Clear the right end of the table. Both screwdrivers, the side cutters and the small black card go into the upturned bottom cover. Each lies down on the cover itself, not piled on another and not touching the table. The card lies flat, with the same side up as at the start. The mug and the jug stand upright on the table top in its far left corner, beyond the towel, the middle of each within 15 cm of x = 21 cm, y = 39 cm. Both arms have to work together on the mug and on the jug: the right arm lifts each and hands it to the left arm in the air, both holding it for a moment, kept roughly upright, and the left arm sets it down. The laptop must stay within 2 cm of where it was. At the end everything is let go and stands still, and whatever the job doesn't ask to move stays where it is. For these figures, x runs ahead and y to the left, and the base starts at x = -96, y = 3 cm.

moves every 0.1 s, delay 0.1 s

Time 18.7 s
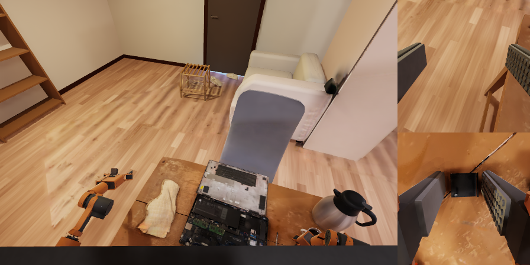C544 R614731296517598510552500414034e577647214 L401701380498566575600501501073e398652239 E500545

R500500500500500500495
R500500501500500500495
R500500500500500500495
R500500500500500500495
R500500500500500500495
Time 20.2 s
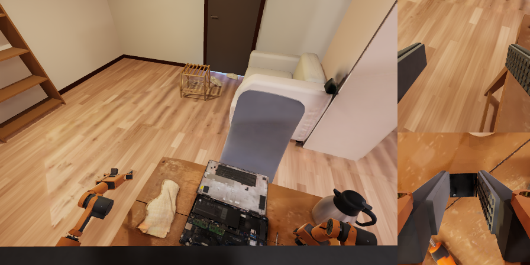C544 R612721301516598511555500416026e578648218 L401701380498566575600501501073e398652239 E500545

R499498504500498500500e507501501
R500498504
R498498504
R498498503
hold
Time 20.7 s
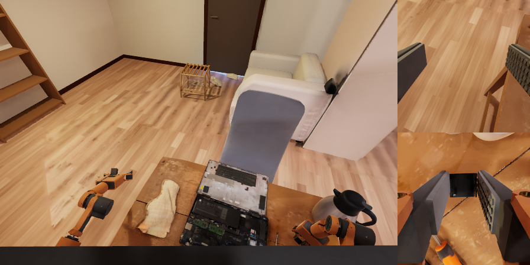C544 R611719303516598512557500418026e579649220 L401701380498566575600501501073e398652239 E500545

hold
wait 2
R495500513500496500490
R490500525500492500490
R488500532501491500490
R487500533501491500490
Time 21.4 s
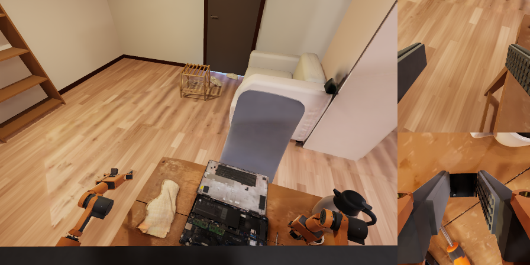C544 R608719310515598513563501422026e580650225 L401701380498566575600501501073e398652239 E500545

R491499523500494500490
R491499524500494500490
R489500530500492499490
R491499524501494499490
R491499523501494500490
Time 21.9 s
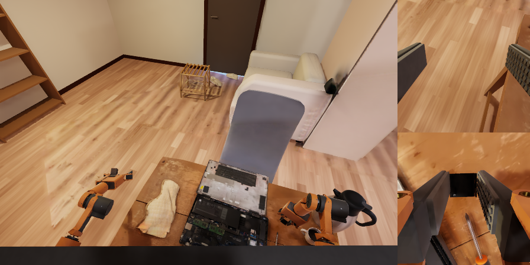C544 R602719324514598515573501431026e580651237 L401701380498566575600501501073e398652239 E500545

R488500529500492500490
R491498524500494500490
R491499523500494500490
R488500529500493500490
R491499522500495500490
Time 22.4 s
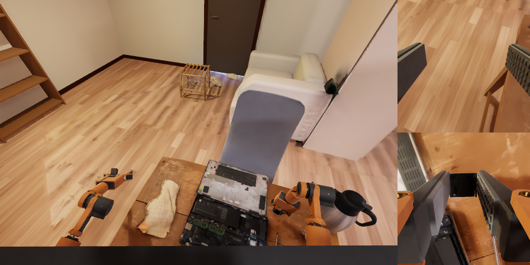C544 R597720337512598516581500441026e581650247 L401701380498566575600501501073e398652239 E500545

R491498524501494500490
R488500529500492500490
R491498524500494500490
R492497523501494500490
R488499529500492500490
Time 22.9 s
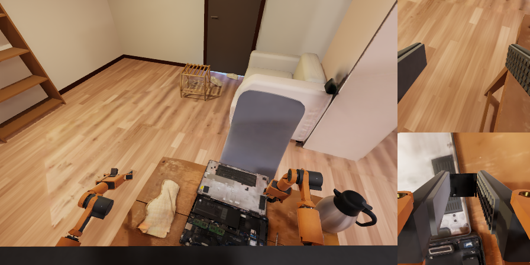C544 R592719350510598518587500451026e581648259 L401701380498566575600501501073e398652239 E500545

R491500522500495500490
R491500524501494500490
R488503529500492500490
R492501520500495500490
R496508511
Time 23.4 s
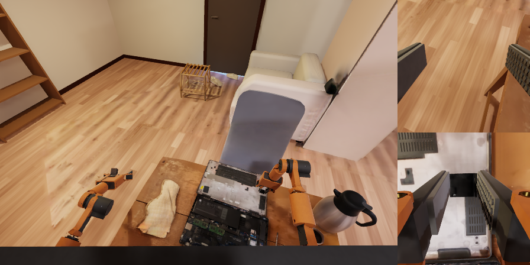C544 R586720363507598519593500462026e581645269 L401701380498566575600501501073e398652239 E500545

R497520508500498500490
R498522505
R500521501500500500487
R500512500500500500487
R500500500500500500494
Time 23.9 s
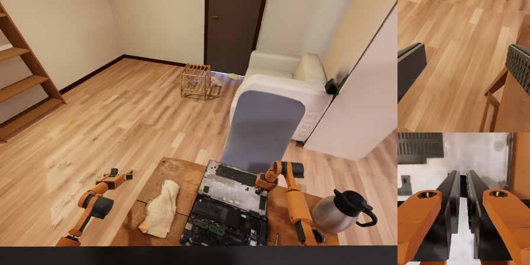C544 R585729365507598519594500465003e582644272 L401701380498566575600501501073e398652239 E500545

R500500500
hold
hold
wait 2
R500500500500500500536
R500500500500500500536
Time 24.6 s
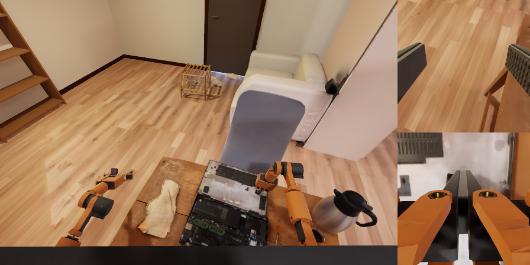C544 R585729365507598519594500465006e582644272 L401701380498566575600501501073e398652239 E500545

R500500500500500500530
R500500500500500500510
hold
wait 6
R499500500500505500500
R498500500500510500500
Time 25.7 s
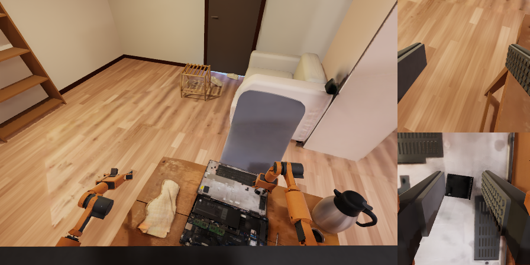C544 R585729365508598519593500463035e582644272 L401701380498566575600501501073e398652239 E500545

R497500500500511500500
R497499499500511500500
R498501500500506500500
R499503500
R500503500
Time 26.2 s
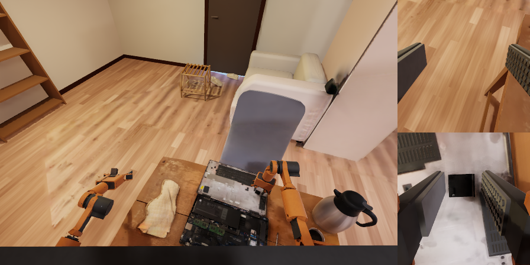C544 R584729365510598518586500449035e579643273 L401701380498566575600501501073e398652239 E500545

R500503500
R501503500
R501503500
R500503500
R500503500
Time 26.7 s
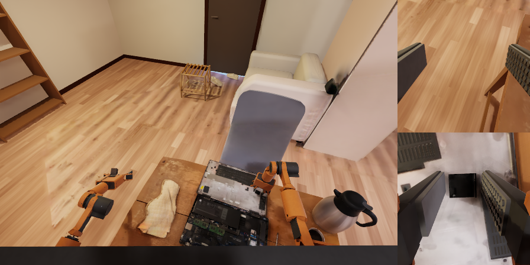C544 R584730365510598518586500449035e579643273 L401701380498566575600501501073e398652239 E500545

R500503500
R500500500
R500500500
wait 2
R500501500500500500495
R500501500500500500495
R500500500500500500495
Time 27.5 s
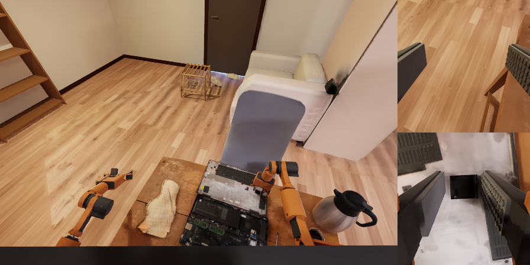C544 R584730366511598518586500449033e579643274 L401701380498566575600501501073e398652239 E500545

R502500499500500500495
R501500499500500500495
R500501499500500500495
R500501500500500500495
R500500500500500500495
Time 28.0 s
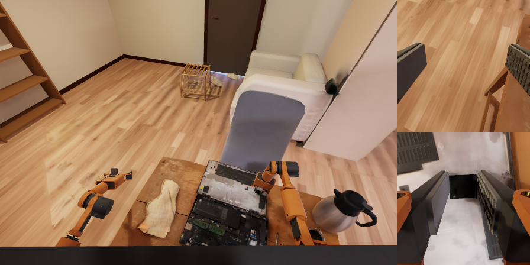C544 R584730366511598519586500449026e579643274 L401701380498566575600501501073e398652239 E500545

R500500500500500500495
R500501499500500500507
hold
R500495500
R500489500
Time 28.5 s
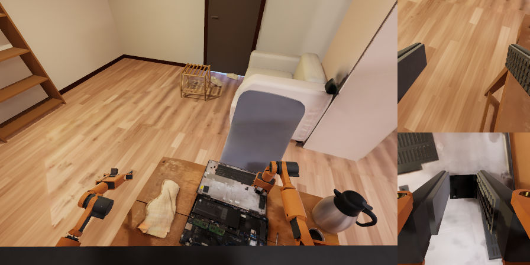C544 R584730366511598518586500449026e579643274 L401701380498566575600501501073e398652239 E500545

R500486500
R500486500
R500492500
hold
hold
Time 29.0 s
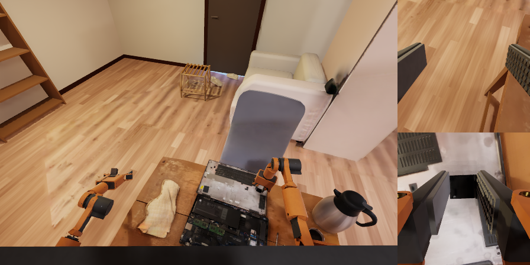C544 R584725366511598518586500449026e578643273 L401701380498566575600501501073e398652239 E500545

hold
R501506499500500500490
R503511499
R503513499
R503513499
R502508499
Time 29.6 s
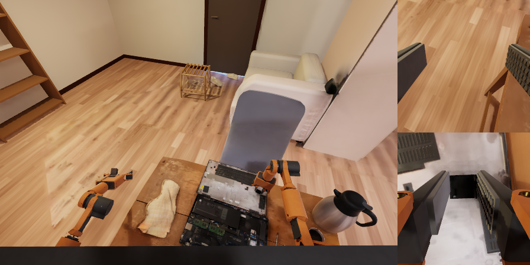C544 R585729366510598519586500449026e579643273 L401701380498566575600501501073e398652239 E500545

R501502500
R500500501499501500514
R500500500499501500509
R500500500500500500506
hold
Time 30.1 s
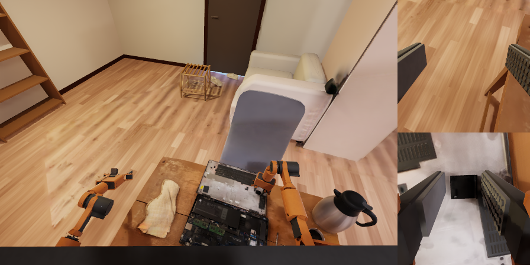C544 R585730365510598518586500449034e579643274 L401701380498566575600501501073e398652239 E500545

hold
hold
R501486498
R501472497500502500500
R507467484500509501506
R512467470500514501506
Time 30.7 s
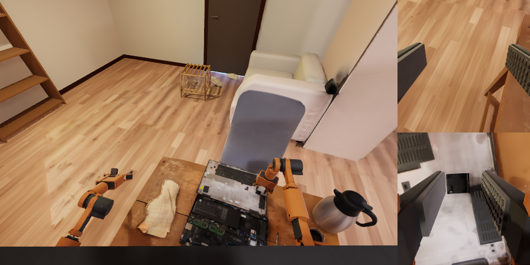C544 R586722364511598517584500446034e579643272 L401701380498566575600501501073e398652239 E500545

R513476468499514500505
R510482474499512500500
R505491487500506500500
R501498496
hold
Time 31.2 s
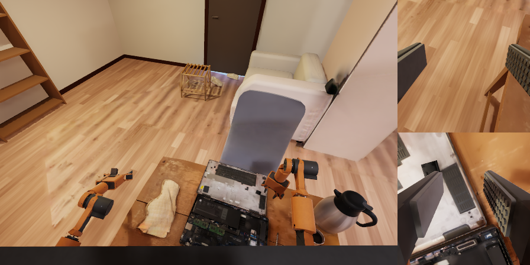C544 R591712353513598515572500431038e576646263 L401701380498566575600501501073e398652239 E500545

hold
R500503494500502502500e499501495
R503508477500506504500e494505479
R508513455501511506500e488507460
R518517433501516507500e483507443
R531518414499521506500e480503434
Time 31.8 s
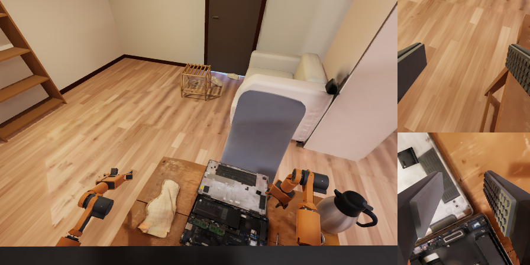C544 R596716335508599514560507420038e572647249 L401701380498566575600501501073e398652239 E500545

R543514400498523503500e480497431
R550506393497523498500e481492431
R550499396496520495500e483488439
R541494414496515495500e487488454
R525494445497510496500e492491472
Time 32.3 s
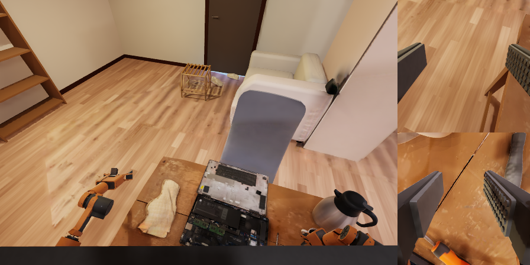C544 R618719289514599507529502404038e564645221 L401701380498566575600501501073e398652239 E500545

R509497478499504498500e497496489
R501500496
hold
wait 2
R500513500499499500500
R501526501499498501500
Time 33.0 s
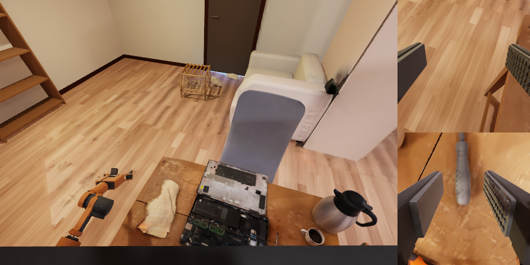C544 R622718279517598504524500403038e562643214 L401701380498566575600501501073e398652239 E500545

R500529501e521504487
R500527501e523504484
R502516498499499499461
R502503500500500499461
R500500500500500500473
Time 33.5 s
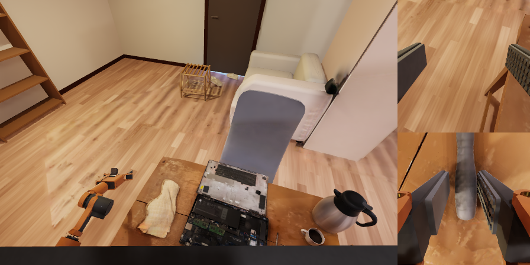C544 R622730280516599504525499403023e568644211 L401701380498566575600501501073e398652239 E500545

R500500500500500500481
R500500500500500500481
R500500500500500500481
R499487502
R498473503500498500490
R489468516500492500490e515505500
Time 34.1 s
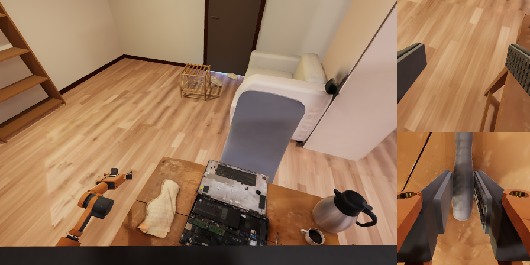C544 R622726280516599503525499403019e569644212 L401701380498566575600501501073e398652239 E500545

R481468529500487500490e520508507
R479468535501484500490
R477470535501484500490
R477471536500484500490
R477470537500484500490e516509533
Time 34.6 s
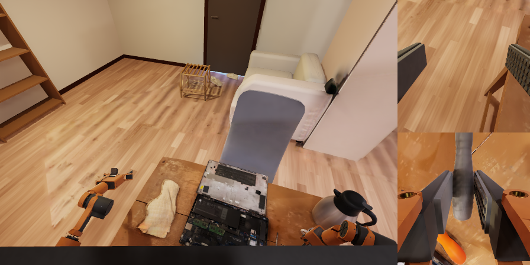C544 R610710295514599508549500413019e574647219 L401701380498566575600501501073e398652239 E500545

R481474531500487500490e516507529
R485478525500489499490
R492488514501494500490
R498497504
hold
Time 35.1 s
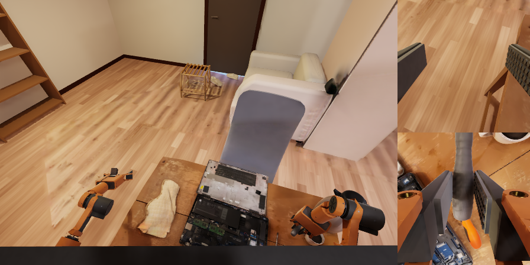C544 R603699308512599511565500424019e578650231 L401701380498566575600501501073e398652239 E500545

hold
hold
R499502504500499500490e499500504
R494508515500496500490e497500511
R486516528499493501490e493500520
R479520541499490501490e490499530
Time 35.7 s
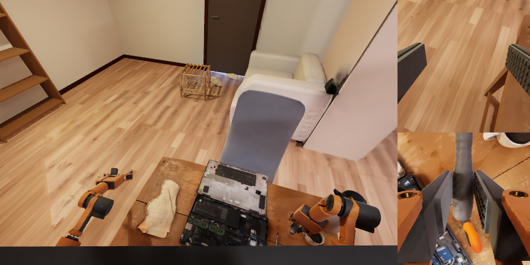C544 R602702312512599511568500426019e578650234 L401701380498566575600501501073e398652239 E500545

R472522550500488501490e488497535
R466523555501486501490e487495537
R463521556501484501490e486493539
R461518553501484500490e486491539
R462514549501484499490e487490535
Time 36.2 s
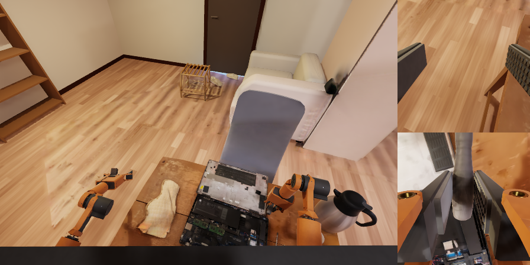C544 R583715341507599514586501448019e571647253 L401701380498566575600501501073e398652239 E500545

R465510541501486499490e489490530
R473506530501489499490e492492522
R484503518501493499490e495495513
R494501507e498498505
R498500501
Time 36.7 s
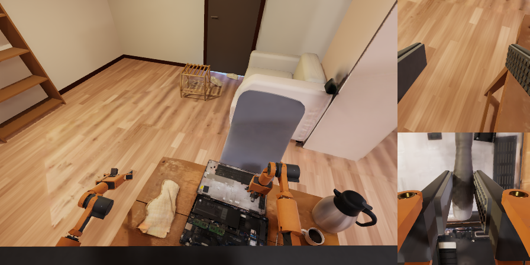C544 R572718353506599516593500463019e567644263 L401701380498566575600501501073e398652239 E500545

hold
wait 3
R500511501
R500522501
R501525500
R501525500e513503502
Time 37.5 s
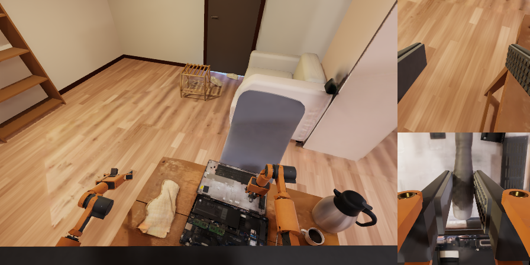C544 R571723355506598517593500465019e568644264 L401701380498566575600501501073e398652239 E500545

R500515500499500500515e511503503
R501504500499500500515
R500500501500500500514
R500500500500500500505
hold
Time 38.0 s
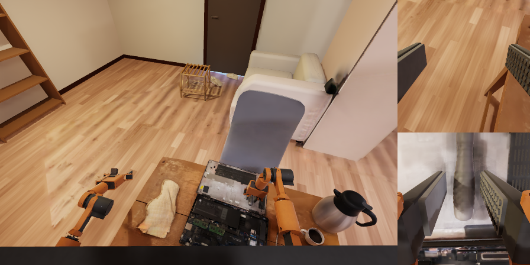C544 R571729354506599515593500464032e571645264 L401701380498566575600501501073e398652239 E500545

hold
hold
R501484498500501500513
R501469496500501500513
R502469486500504500510
R504474476500506500500
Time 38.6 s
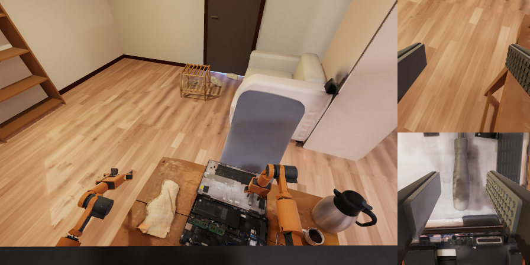C544 R572718352506599516592500461044e570645263 L401701380498566575600501501073e398652239 E500545

R503487485500503500500e505505487
R500498495e508504496
hold
hold
hold
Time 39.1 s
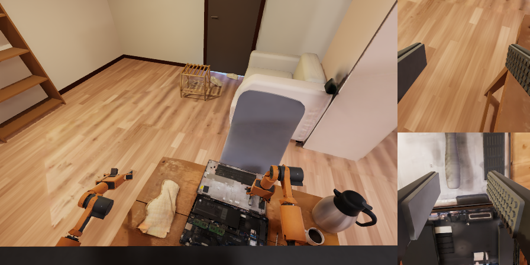C544 R572715347507599515591500459044e572647257 L401701380498566575600501501073e398652239 E500545

R506501496501502499500e506503493
R521503482503505498500e523511476
R535506462504507496500e544517454
R537507440504506496500e561515435
R525506421503502498500e570507424
R511506403500498500500e574495419
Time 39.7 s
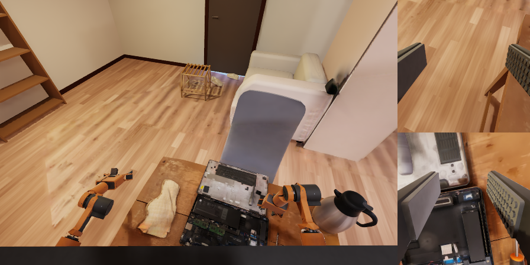C544 R585717329512597521586500450044e589651239 L401701380498566575600501501073e398652239 E500545

R497504397496495502500e568485427
R492501406493495503500e554480444
R493499437495496502500e533485466
R498500474498498501500e514493486
R500501494
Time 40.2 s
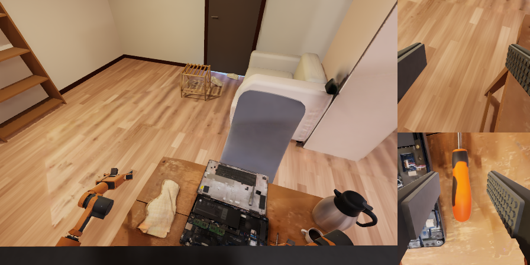C544 R583717287508599515589500454044e617646210 L401701380498566575600501501073e398652239 E500545

hold
hold
hold
R500500500500500500491
R500500500500500500491
R500500500500500500493
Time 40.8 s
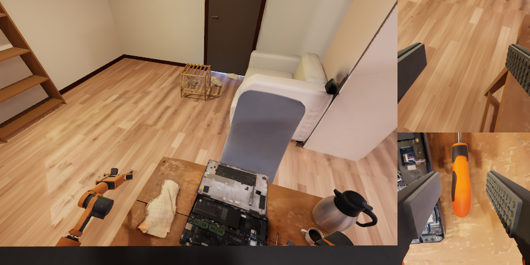C544 R583717287507599515589500455039e617645209 L401701380498566575600501501073e398652239 E500545

hold
hold
hold
R496506495
R491511489500498500500
R493518491
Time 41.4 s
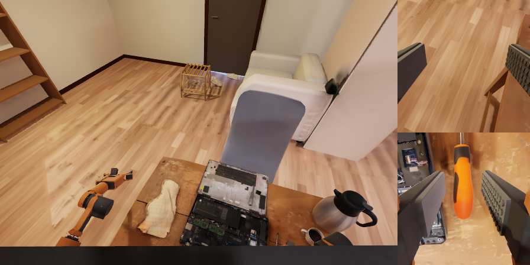C544 R582718286507598516589501455035e617645208 L401701380498566575600501501073e398652239 E500545

R498524496
R500524499
R500521500
R500511500500500500465
R500503500500500500465
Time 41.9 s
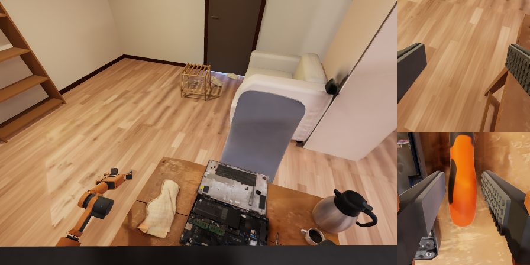C544 R581729284507598516590500456031e617644206 L401701380498566575600501501073e398652239 E500545

R500501500500500500474
R500500500500500500474
R499500500500500500474
R499488501
R499475503
R495469518500499500490
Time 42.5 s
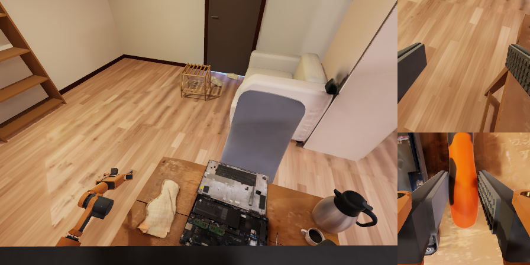C544 R581726284508599515590500456027e616645208 L401701380498566575600501501073e398652239 E500545

R491468532500498500490
R488468540501497500490
R488470541
R490475535500498500490
R491480529
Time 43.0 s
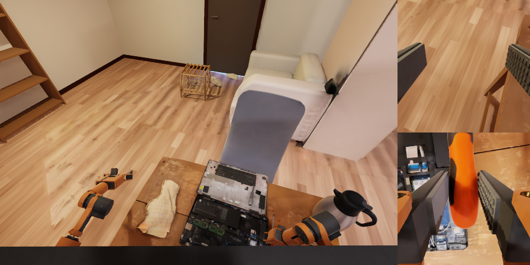C544 R577710300508599516591499459026e611650224 L401701380498566575600501501073e398652239 E500545

R495489515
R498497505
hold
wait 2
R499502504e500500502
R496506517e495501512
